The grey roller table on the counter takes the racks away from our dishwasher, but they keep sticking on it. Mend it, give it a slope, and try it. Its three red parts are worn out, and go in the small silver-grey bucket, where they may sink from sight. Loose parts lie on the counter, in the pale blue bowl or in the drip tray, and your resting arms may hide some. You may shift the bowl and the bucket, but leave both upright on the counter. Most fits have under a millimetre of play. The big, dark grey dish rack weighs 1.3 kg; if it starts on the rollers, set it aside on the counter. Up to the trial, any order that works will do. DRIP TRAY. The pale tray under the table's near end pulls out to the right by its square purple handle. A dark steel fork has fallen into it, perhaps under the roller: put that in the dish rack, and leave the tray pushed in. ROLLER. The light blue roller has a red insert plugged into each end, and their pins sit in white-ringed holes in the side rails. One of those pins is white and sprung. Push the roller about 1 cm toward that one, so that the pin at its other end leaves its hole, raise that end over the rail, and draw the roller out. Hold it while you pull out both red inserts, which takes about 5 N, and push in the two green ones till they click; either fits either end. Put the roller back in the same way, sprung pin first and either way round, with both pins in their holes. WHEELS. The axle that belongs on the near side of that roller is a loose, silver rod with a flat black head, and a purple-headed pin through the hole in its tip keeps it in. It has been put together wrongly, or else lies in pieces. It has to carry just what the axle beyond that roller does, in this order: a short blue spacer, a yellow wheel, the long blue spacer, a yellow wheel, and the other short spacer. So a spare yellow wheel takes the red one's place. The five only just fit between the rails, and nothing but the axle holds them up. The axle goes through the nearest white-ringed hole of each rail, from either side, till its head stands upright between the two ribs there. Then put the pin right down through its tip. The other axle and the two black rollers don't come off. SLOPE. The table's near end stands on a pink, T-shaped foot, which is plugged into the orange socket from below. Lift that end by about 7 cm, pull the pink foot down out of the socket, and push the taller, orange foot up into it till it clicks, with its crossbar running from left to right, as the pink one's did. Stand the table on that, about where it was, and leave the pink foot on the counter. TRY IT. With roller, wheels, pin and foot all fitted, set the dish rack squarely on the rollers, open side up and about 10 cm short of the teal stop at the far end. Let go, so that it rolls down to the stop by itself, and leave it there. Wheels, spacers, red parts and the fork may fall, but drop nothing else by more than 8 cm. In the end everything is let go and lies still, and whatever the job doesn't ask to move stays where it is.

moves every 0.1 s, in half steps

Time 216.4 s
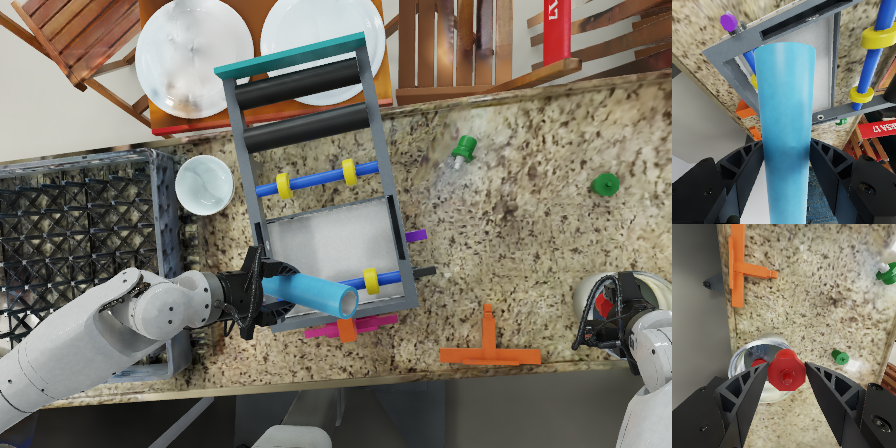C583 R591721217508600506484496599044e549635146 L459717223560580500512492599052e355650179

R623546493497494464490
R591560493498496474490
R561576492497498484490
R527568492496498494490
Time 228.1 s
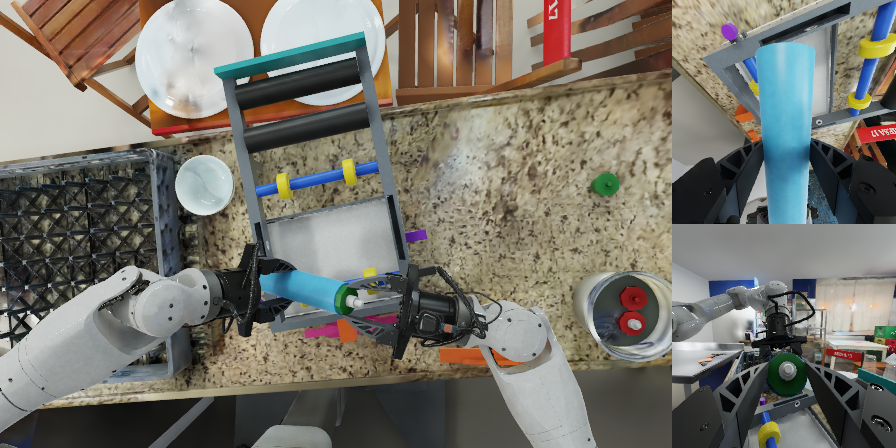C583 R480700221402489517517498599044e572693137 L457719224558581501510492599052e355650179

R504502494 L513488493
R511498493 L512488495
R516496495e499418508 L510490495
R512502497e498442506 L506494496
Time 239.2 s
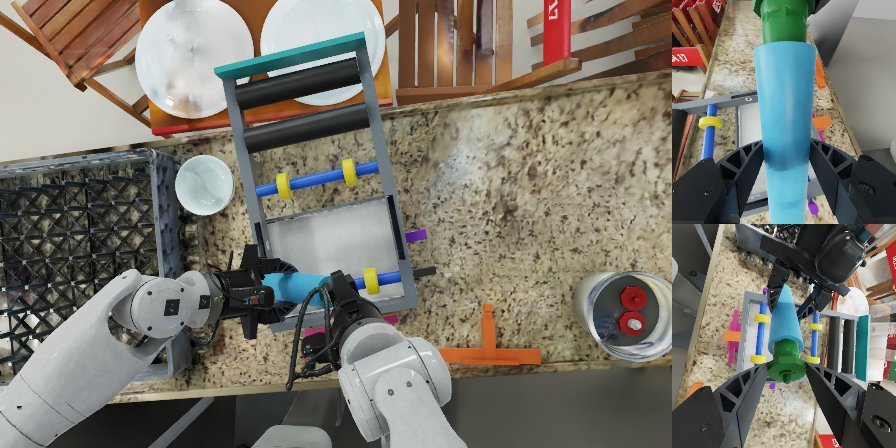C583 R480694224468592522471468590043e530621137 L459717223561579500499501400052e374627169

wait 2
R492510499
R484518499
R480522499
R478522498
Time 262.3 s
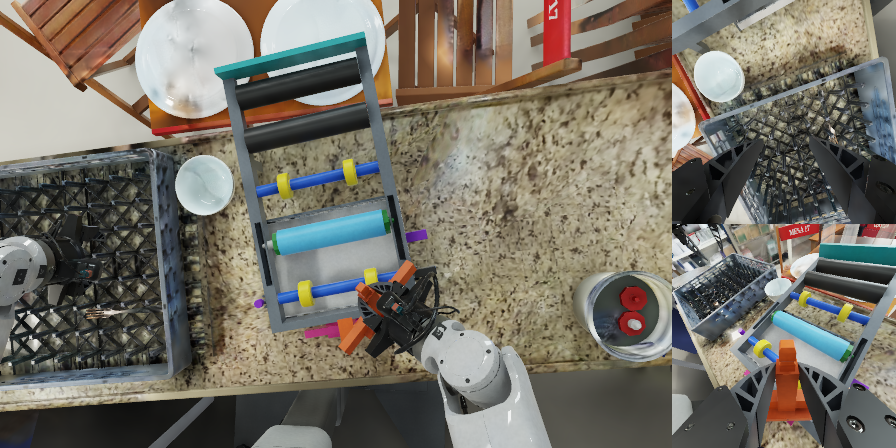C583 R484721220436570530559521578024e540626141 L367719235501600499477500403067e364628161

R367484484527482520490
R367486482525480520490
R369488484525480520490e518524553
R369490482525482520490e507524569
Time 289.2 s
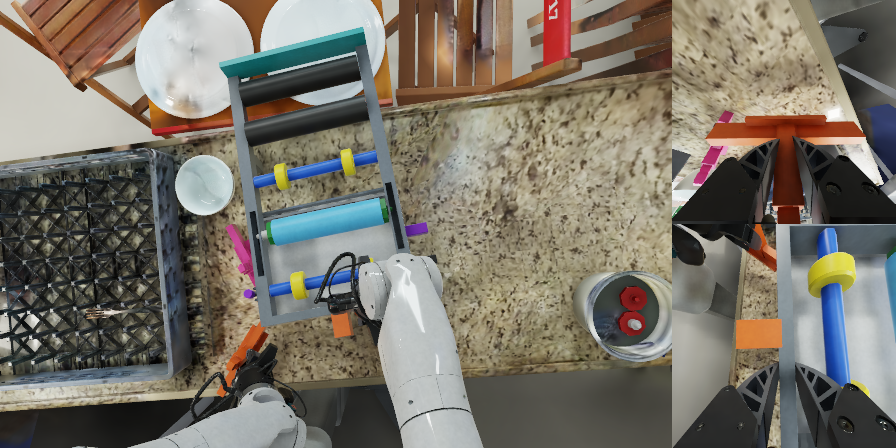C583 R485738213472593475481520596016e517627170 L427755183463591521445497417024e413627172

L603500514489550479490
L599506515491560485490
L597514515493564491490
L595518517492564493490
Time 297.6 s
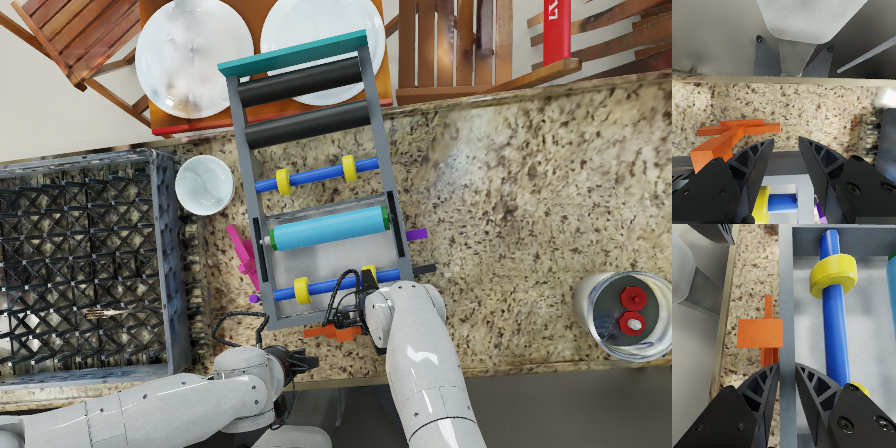C583 R485748209469594486480508598016e520627168 L450740187503600491401502486040e384630177

Le552448444
L500498504e557448438
L500498504e561452436
L500498504
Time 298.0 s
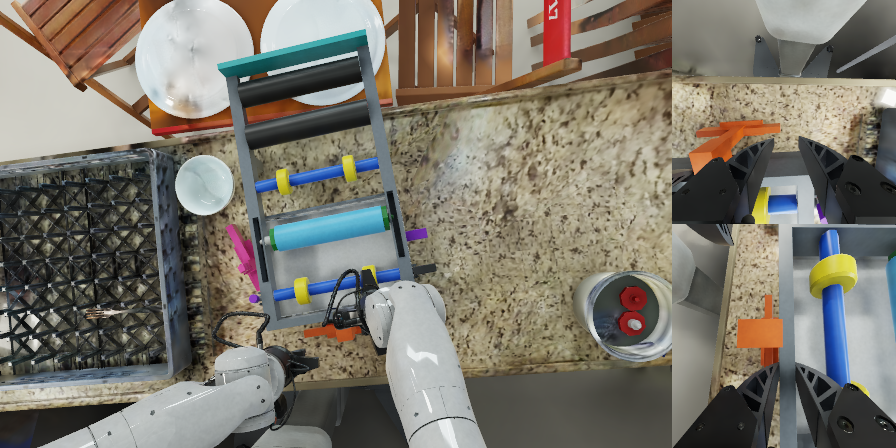C583 R485748209469594486480508598016e520627168 L450740187502600492401501486040e391624170

L500498504
hold
hold
hold
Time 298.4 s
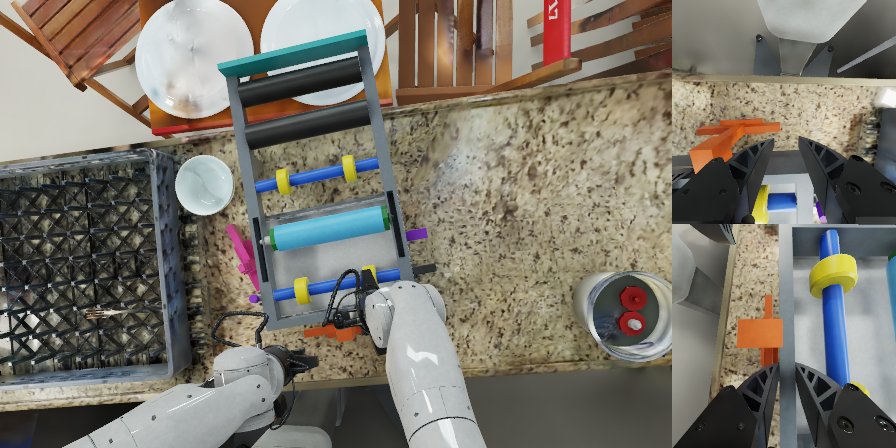C583 R485748209469594486480508598016e520627168 L450740188503600492401501485040e393622167

hold
hold
hold
hold
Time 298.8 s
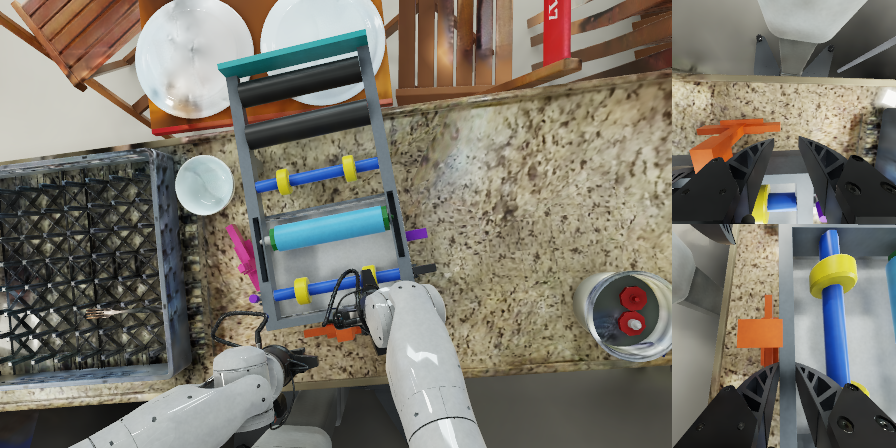C583 R485748209469594486480508598016e520627168 L450740188503600492401502485040e394621166

hold
R500500502502500500514 L483494509502500500487
R500500502502500500512 L464486519504500500487
R500500500500500498509 L433474537510500501492
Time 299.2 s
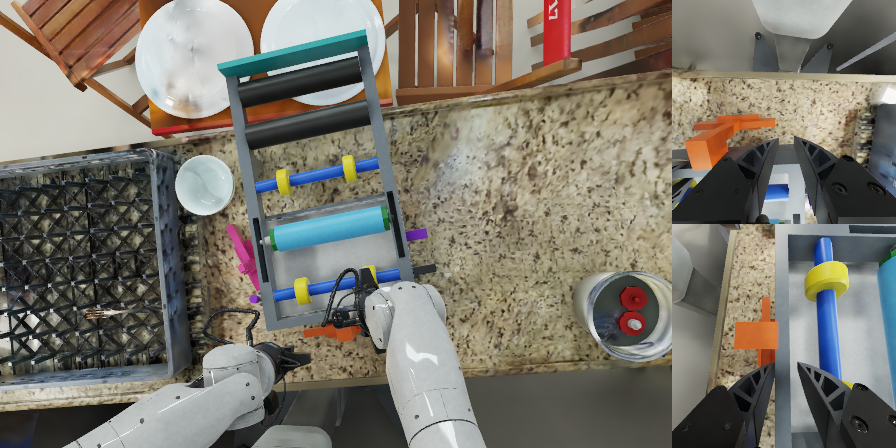C583 R484747210468594488480506598026e520627168 L444738190503600494401502486028e389621164

R504506494 L410466552514498503500
R504506494 L396468557514496503500
R504504494 L390474556514498501500
R510484499 L384484552514496501500
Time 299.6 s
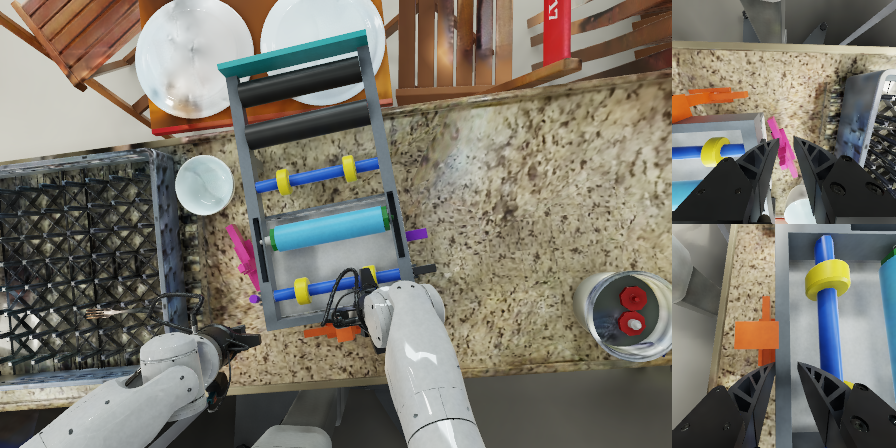C583 R485747209469594486480507598027e520626168 L423732202500600504401501485027e374621156

R514466501 L384490550514496501500
R495438516502502504500 L384496548512498501500
R474420524501502508500 L384500548512496501500
R430430529503500512500 L384500548512496501500
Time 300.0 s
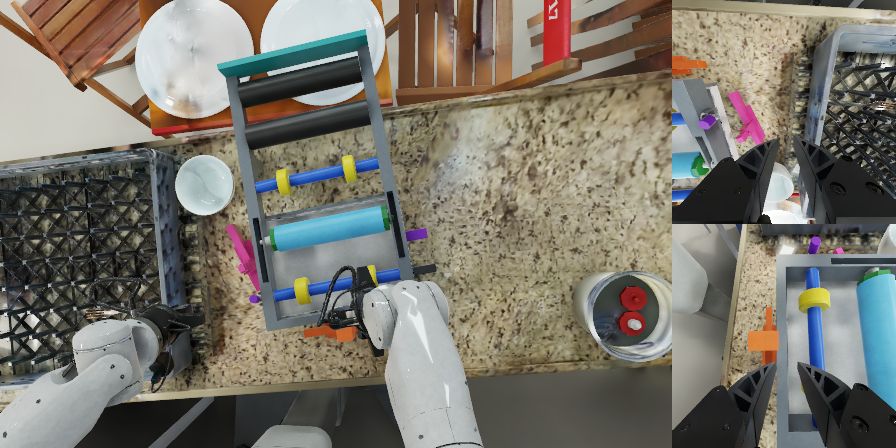C583 R481735212466593486481507598027e520624163 L398732212497599513401499485027e358627148

R394450526503500514500 L384500548512496499500
R377472511501500512500 L384500550514496499500
R375486503499500512500 L386500550514496501500
R374498493499498510500 L386500550514496501500
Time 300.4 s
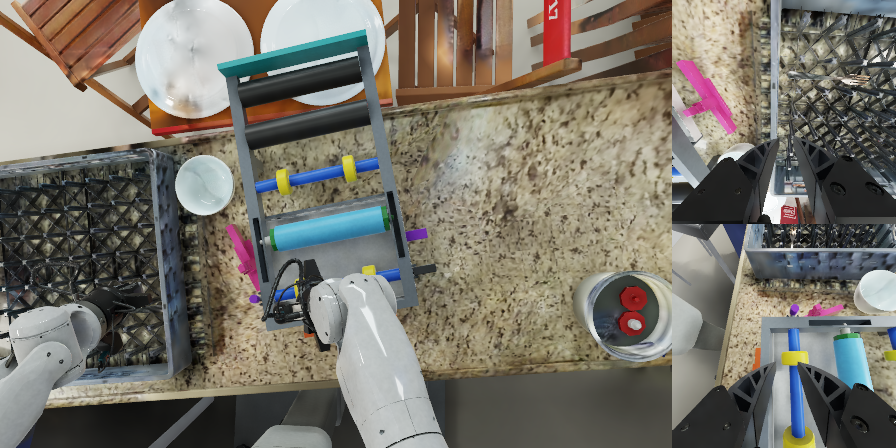C583 R456729215457589487481505598027e513624166 L373732222495597522401499484027e345637142

R372506489501498510500 L384500550514498499500
R373510483501498510500 L384502550512498499500
R375514481499498508500 L384502550514496499500
R375514479499498508500 L382506548514496501500
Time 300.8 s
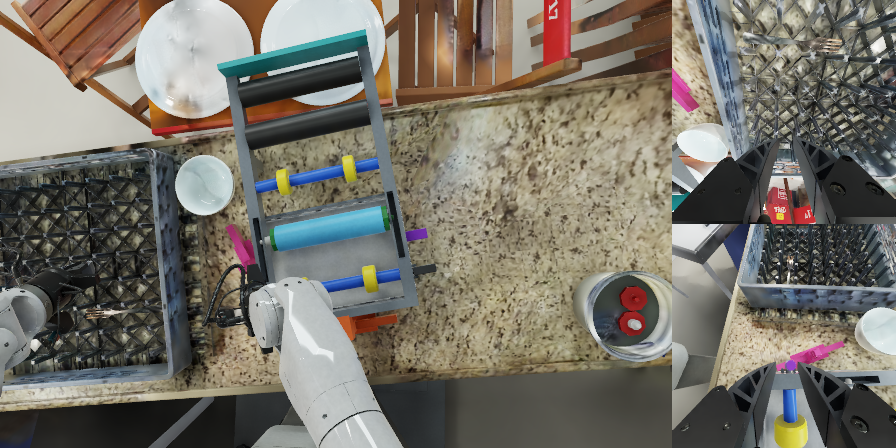C583 R430731212450586488481503598027e502626172 L348733232494595531401499483027e335649137

R373514479499498508500 L382510546512496501500e476544496
R373514481499498508500 L383520540510496499500e483536507
R373514481499498508500 L377528533506496500500
R373514479499498510500 L378542525504498500500
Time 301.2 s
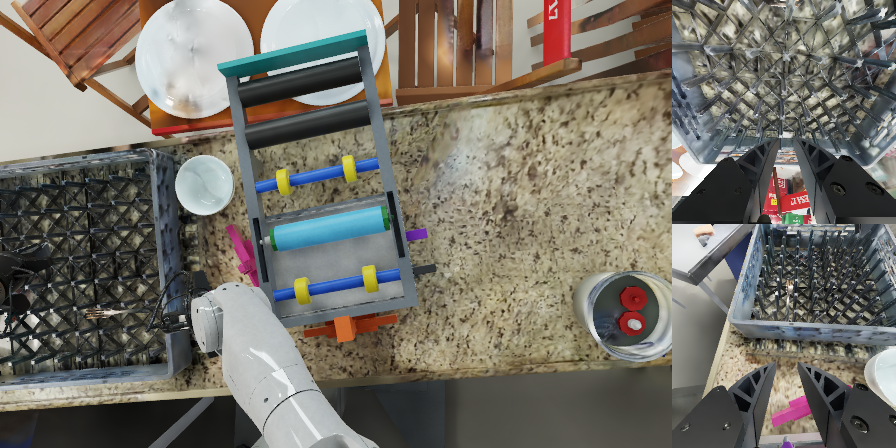C583 R404733209445583488481502598027e489632178 L323736241492592537402499482027e331658138

R371514479499500510500 L384550522e490534527
R373520475499500508500 L397554515502496498500e503502538
R374524471501498508500 L399548513
R380532465500498506500 L429536507
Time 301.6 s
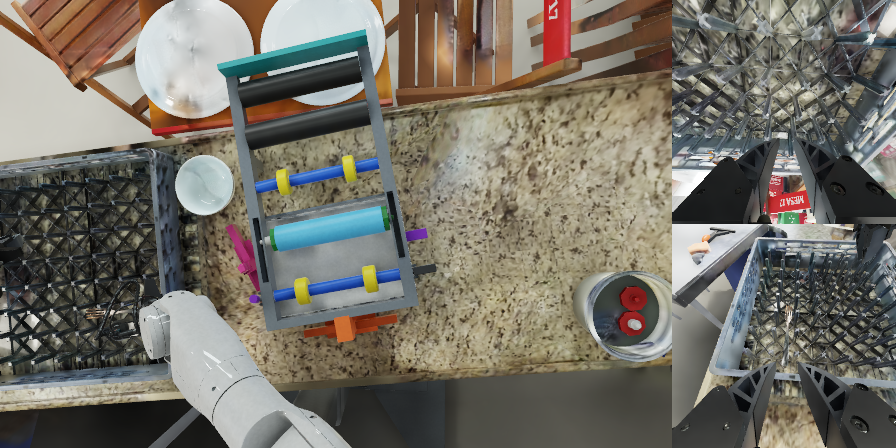C583 R379737204440579488481500598027e474641181 L304745244493592539402501481027e330662144

R383538459500500506500e440570526 L454526503
R397540458e452572527 L478514502e514476525
R409536453498498506500 L490506503e515470519
R436526469 L494500500
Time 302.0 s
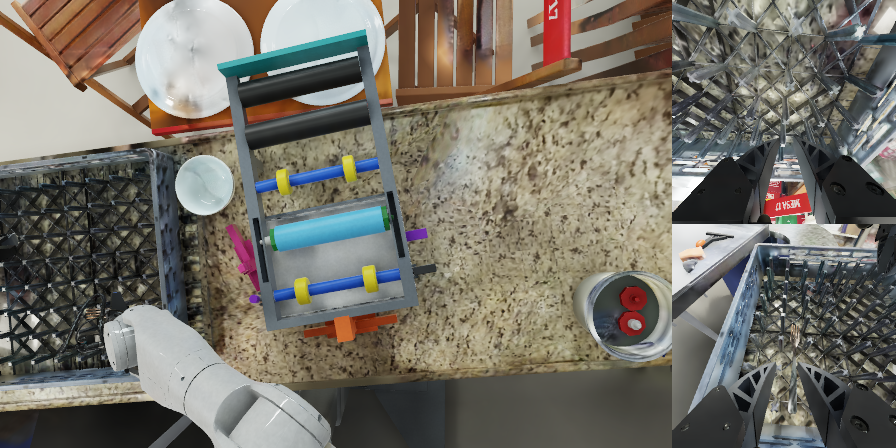C583 R359745197438577488481499598027e464653184 L300747244493592538402500481027e332660149

R459518479
R480506493e501526516
R492500493e505512510 Le506488504
Le506488504
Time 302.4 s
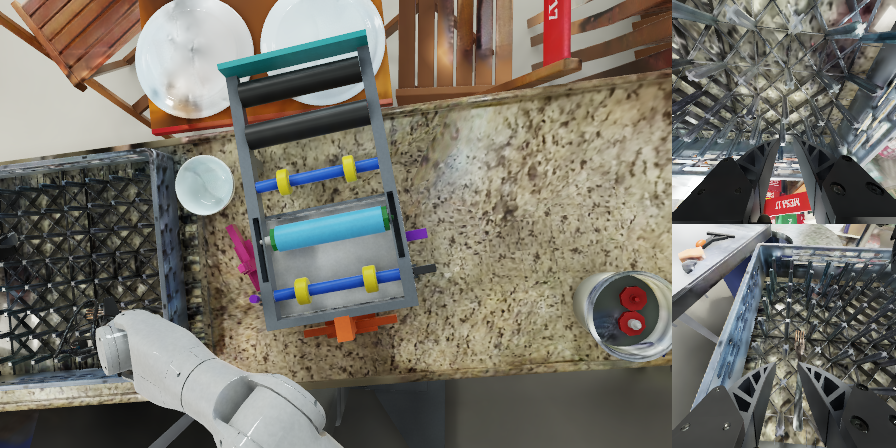C583 R356747195437577488481500598027e462657186 L300747245493592539402500481027e333659149

hold
hold
hold
R500516500 L500516500
R500532500 L502534500
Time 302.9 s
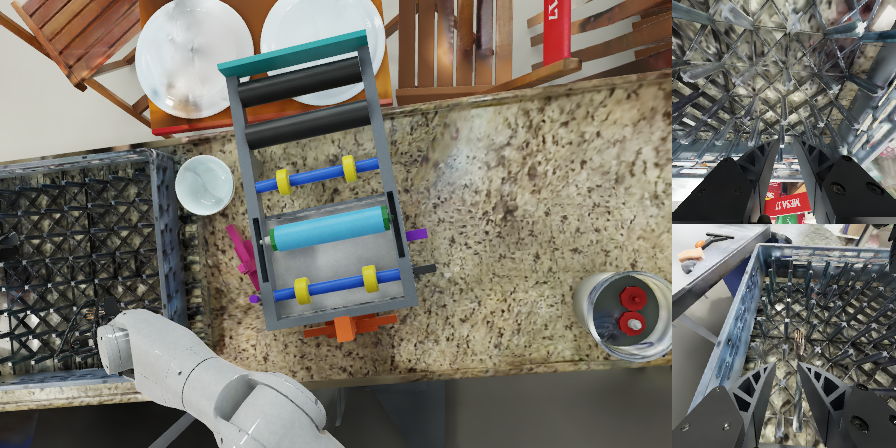C583 R355748195437577488481500598027e462659186 L299749245492592539402500481027e333659150

R500552500e502548524 L502552498
R500560500e504556526 L502562498
R498548496 L500554496
R500534500 L500540494e503506514
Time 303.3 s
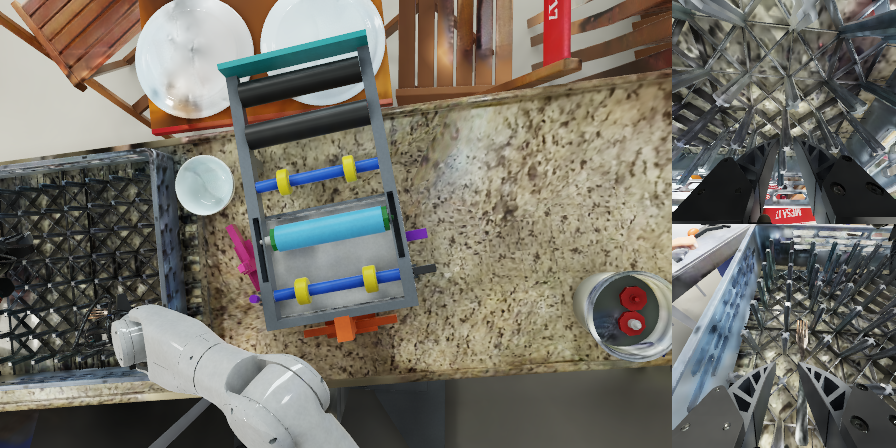C583 R355758195437577488481500598027e462667190 L300759245493592539402500481027e332663153

R500520500 L500520498e503498510
R500508500e504510504 L498506498
hold
hold
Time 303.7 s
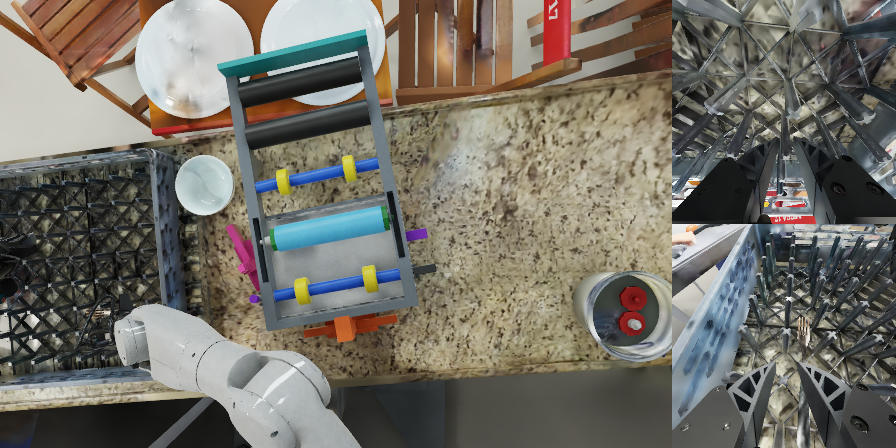C583 R355760194437577488481500598027e462669190 L300761244492592538402500481027e333663154

hold
hold
R500500502500500502473 L500500500502500500473
R500500502500500502473 L500500500502500500473
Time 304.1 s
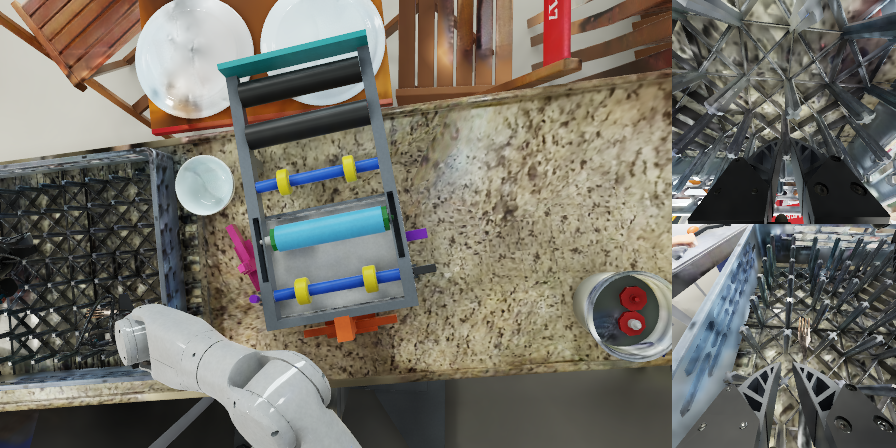C583 R355760194437577487480500598011e462669190 L300761244492592539402500481011e333663154

R500500502500500500486 L500500500500500500487
R502500506502502500494 L500500500500500500493
R502500506502502500494 L500500500500500500493
R502500506500500500494 L500500500500500500493
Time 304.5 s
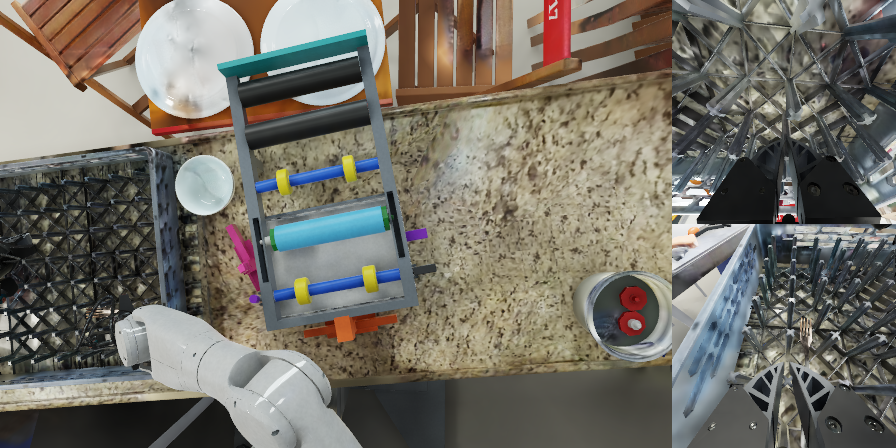C583 R355760194437577487481500598007e462669191 L300761244492592539402500481008e332663153

R502500506
R500500504
hold
R500500504
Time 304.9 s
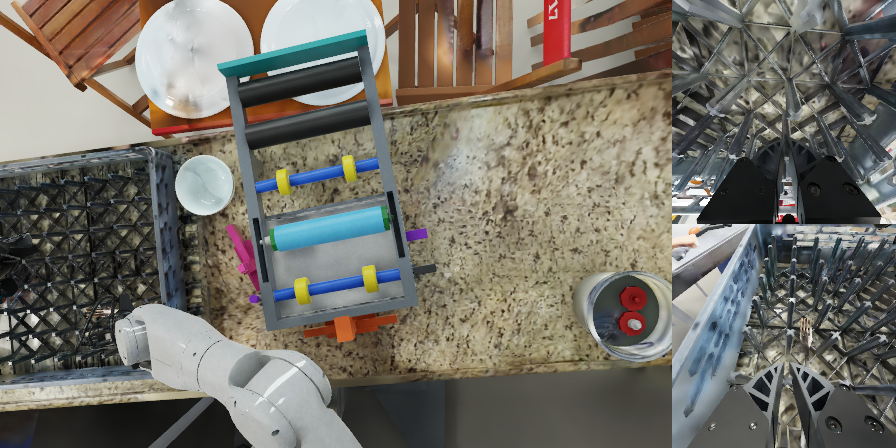C583 R355760194437577487480500598007e463669191 L300761244492592539402500481008e333662153

R502478506 L500480500
R501458508 L500460498498498500493
R499414512496496502494 L498420504496496500494
R499382512494492504494 L499392510496494500494
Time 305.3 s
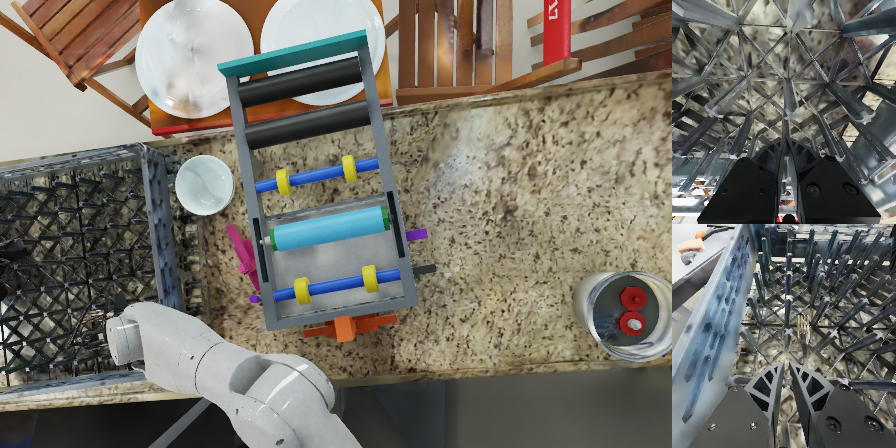C583 R358750195439578484478503598007e465664190 L299752242491594534402499478007e334658152

R497366520494492506494e530456500 L499376514500494500494
R497366518494492504494e526464498 L499376512500494500494e543428515
R519374517492494505494 L521388514498492498494e554420524
R541384521494494506494 L541394517496494502494
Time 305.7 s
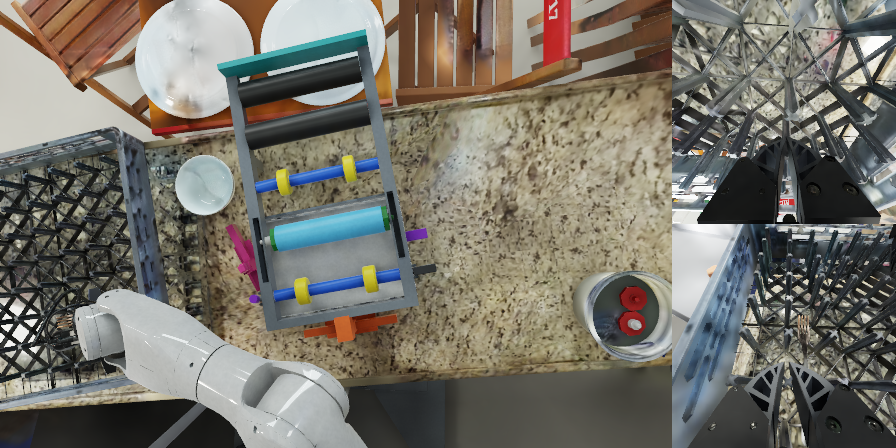C583 R362727199440577477474508596007e472655190 L301731243490595531404499473007e342646154

R573426523496496504494 L576434524
R593464521 L602466527
R605486518 L616486528e569440523
R605488520 L616486530e578440530
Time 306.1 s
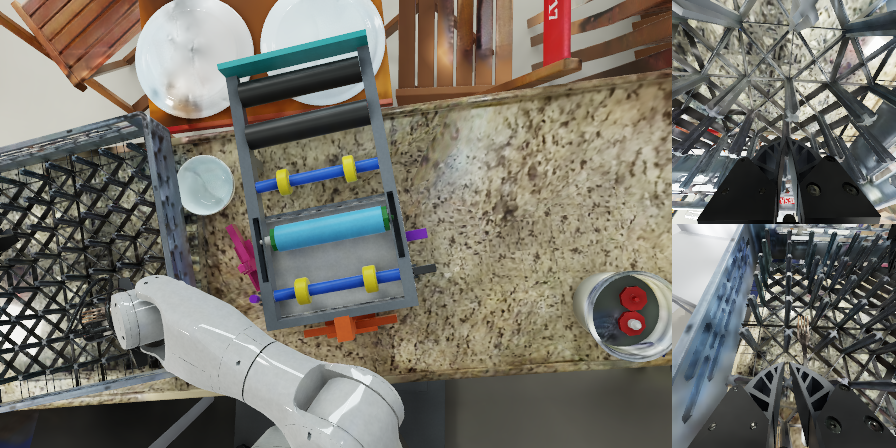C583 R381721205440576476473508596007e489648192 L320726247490595531404499471007e352635157

R605490518 L614490526
R607492518 L616494526
R607492520 L616494528
R605492518e578476474 L616494528
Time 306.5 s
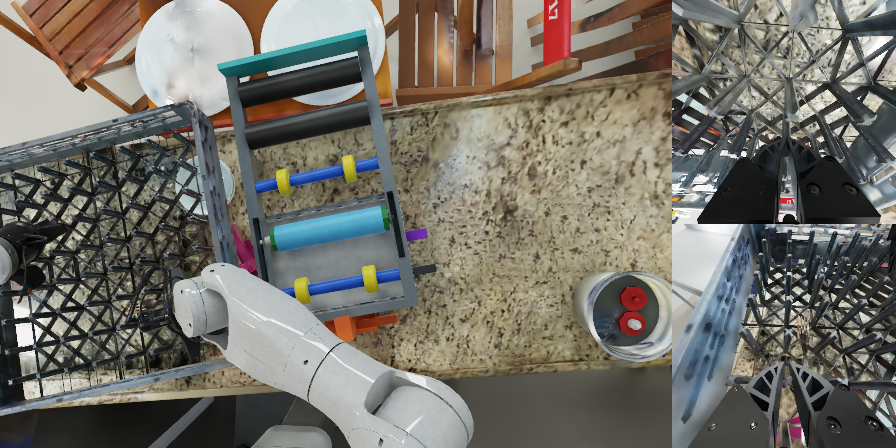C583 R404721209440576476472509596007e508644190 L342725251490595530404499471007e364628161

R605492518e574476469 L616494528
R607492520 L616494528
R605492518 L614494528
R605492518 L614494528
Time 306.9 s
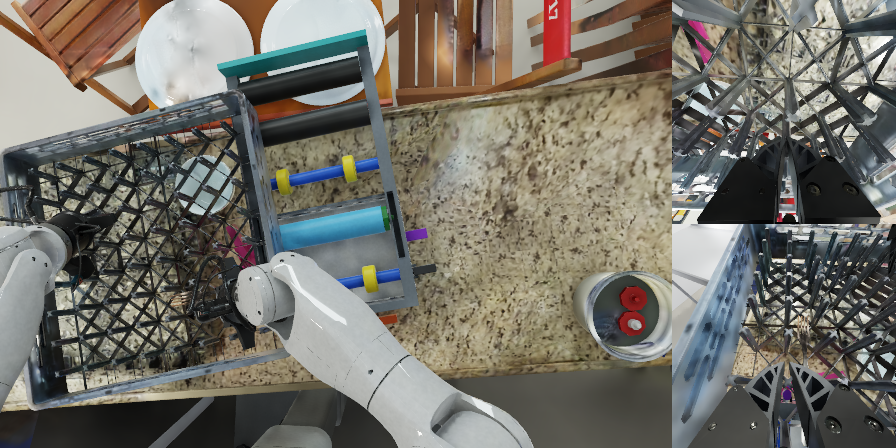C583 R427721214440576476472508596007e523642184 L365725256490595530404499472007e377625166

R605494518 L614494528
R605494518 L614496528
R603494517e553498464 L614496528
R603492519e547498463 L612494530
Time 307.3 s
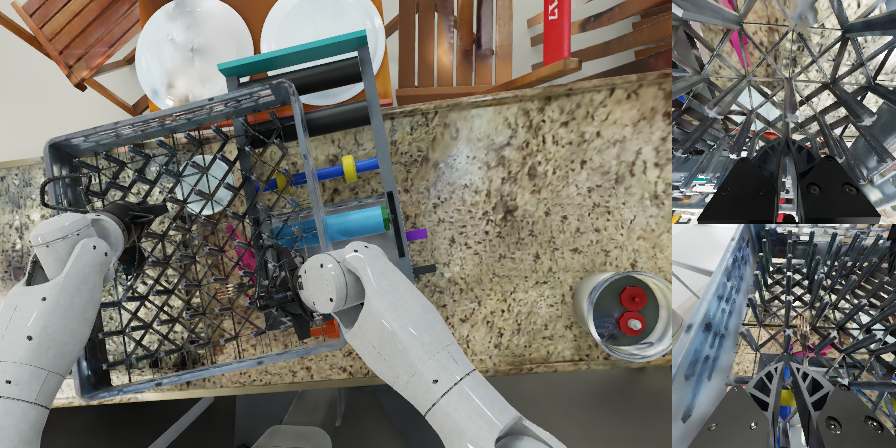C583 R449721218440576476472509596007e536643178 L388726260490595529404498472007e391624171

R605492520 L614494530
R605492520 L614494532
R605494520 L614494532
R603494521 L612494530
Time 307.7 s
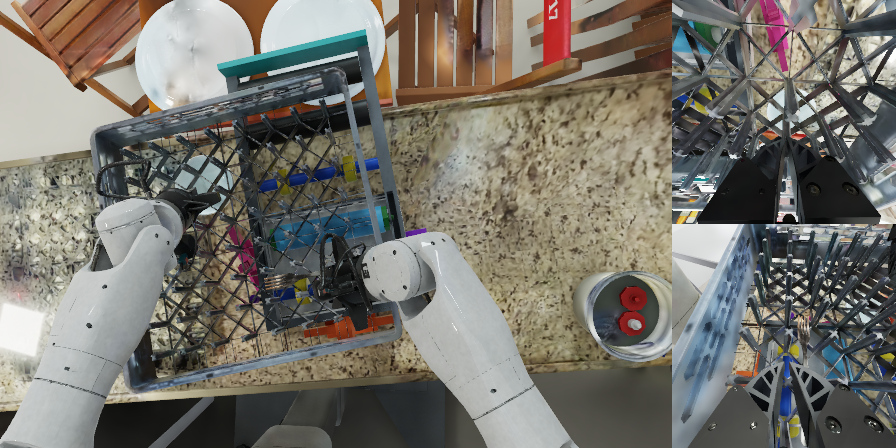C583 R472721222440576476472509596007e545646172 L411725265490595529404498472007e404627175

R603494519 L612496530
R605494520e519506481 L614496530
R603494521e513504487 L610496530e538536531
R599492521 L606496530e530540534
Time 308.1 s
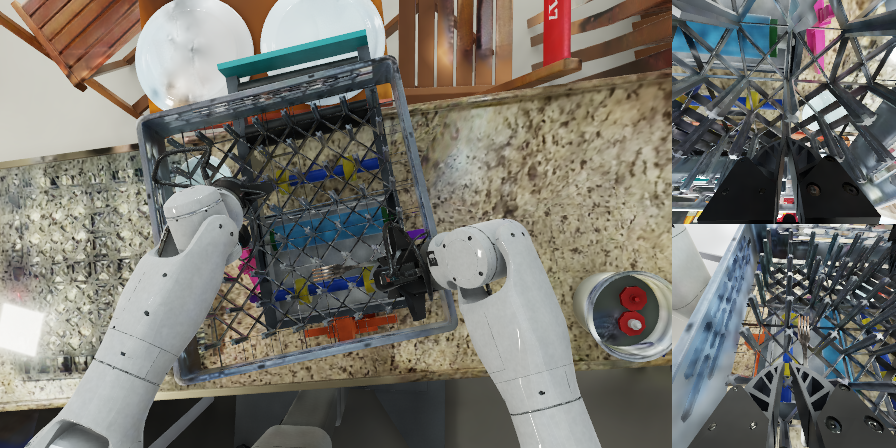C583 R494721227440576476472509596007e549648169 L433725269489595530404498473007e413633180

R569506513 L578510524
R542522507 L551524516
R516522497 L522524504
R505516490e496492498 L510518497e489506509
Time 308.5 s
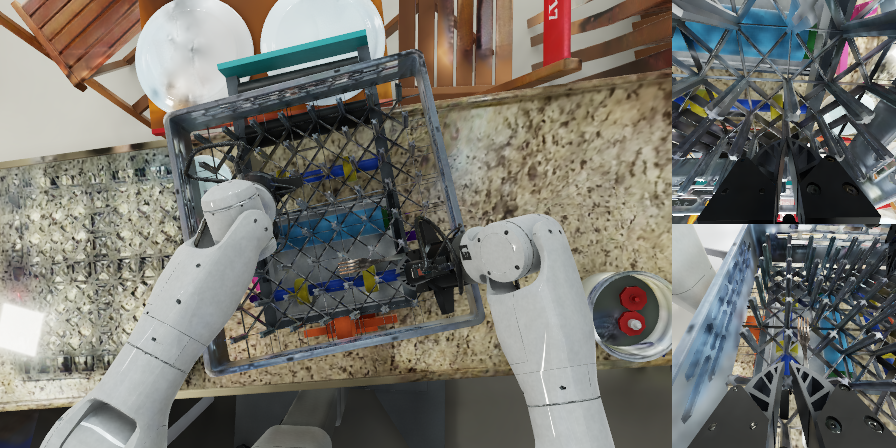C583 R503724228439576477473508596007e552651169 L442729271489595531404498473008e417638183

R497508480e497486492 L505508488e480496505
R500498474 L505502482
R499498480 L505502488
R497498488 L502502496
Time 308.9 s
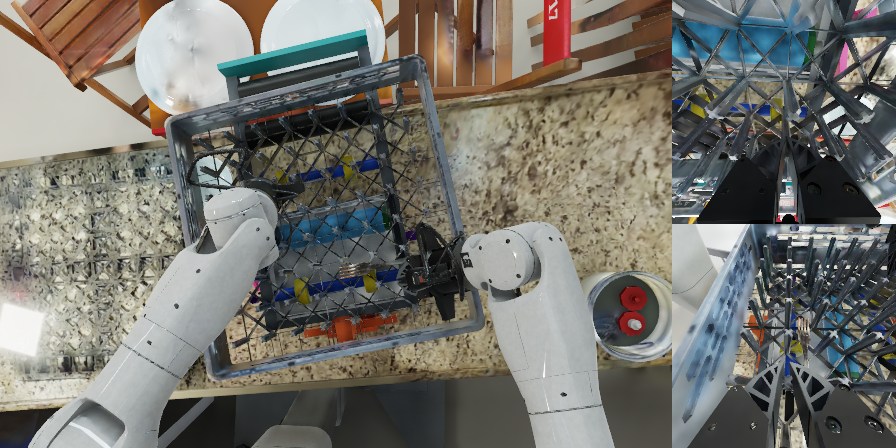C583 R503725226439576477473508596007e552649167 L442729269489594531404498473008e415637183

R497500492
R497500492
R497500492
R497500492
R498500494
R498500494
R496498494500498500514 L502502498500498498514
R496498494500498500505 L502502498500498498505
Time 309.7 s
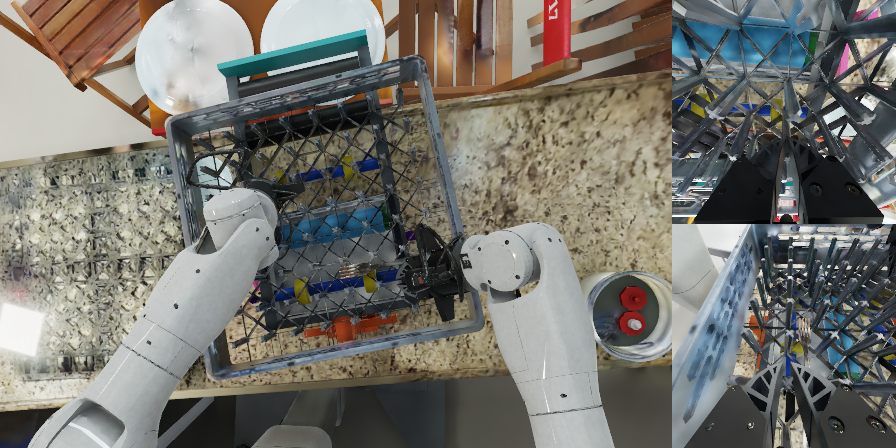C583 R502725225439576477473508596012e552649167 L442730269490595531404499472012e414637183

R498484496 L502486500
R500470500 L500468504
R499438508 L500436506e480490497
R497414512504502500500e479462484 L499414508e476488496
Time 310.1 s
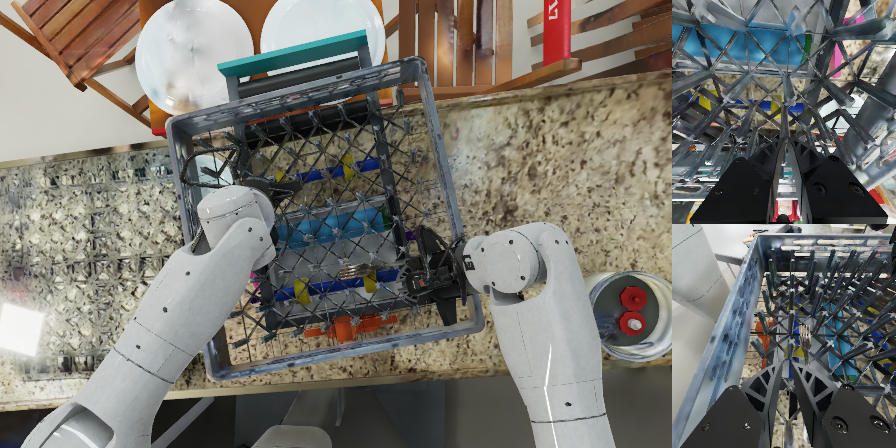C583 R502716225439575476473508596011e551647165 L442722269489595530404498472012e413635183

R497412514512506499500e482456473 L501410510
R501424510514508495500 L501418508
R500448506508506499500 L502442506
R498466504506504498500 L502462504
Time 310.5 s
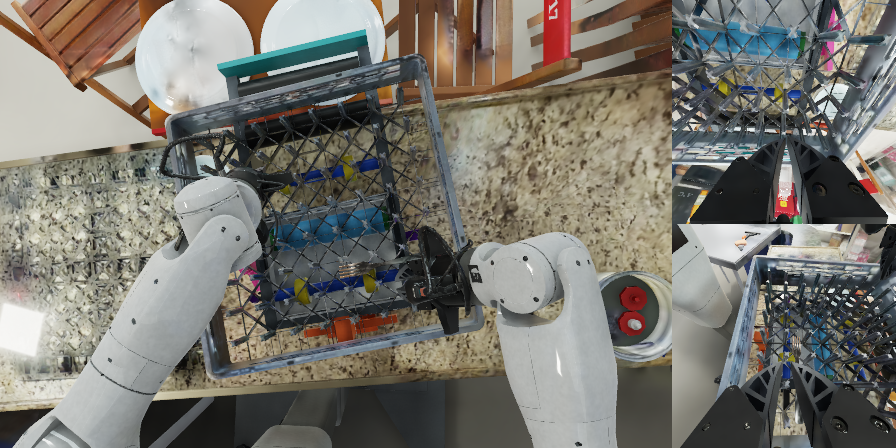C583 R502703227439577484477502597011e549641160 L442708271490595531404499472012e411634181

R500484502 L502482500
R498492502 L502492500
hold
hold
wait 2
